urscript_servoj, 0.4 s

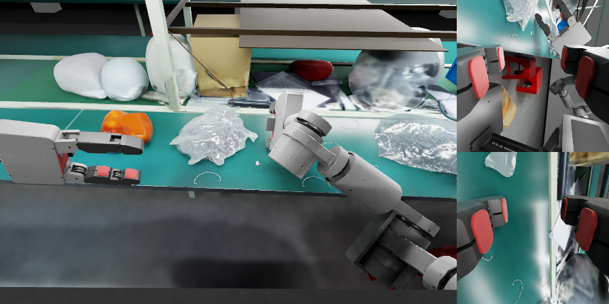R joints 150 -105 36 72 -1 -92 152, 791 -165 62, 76 -3 -64, 64 -12 76, 106. L joints -109 -43 92 -89 -116 85 -19, 537 261 139, 18 -93 -32, 0 -32 95, 106. Torso joints 401. Base. Head 0 46. Camera 137 1 601, 69 0 -72, 1 -100 0
servoj([2.6146, -1.8375, 0.6245, 1.2623, -0.0239, -1.6048, 2.6505]) # right
rq_move(0) # right
servoj([-1.9110, -0.7452, 1.6115, -1.5575, -2.0263, 1.4770, -0.3377]) # left
rq_move(0) # left
set_torso([0.401])
set_base([0.000, 0.000, 0.0000])
set_head([-0.0001, 0.7987])

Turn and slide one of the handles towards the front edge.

servoj([2.6207, -1.8966, 0.6508, 1.1878, -0.0916, -1.6317, 2.6812]) # right
set_base([0.000, 0.000, 0.0008])
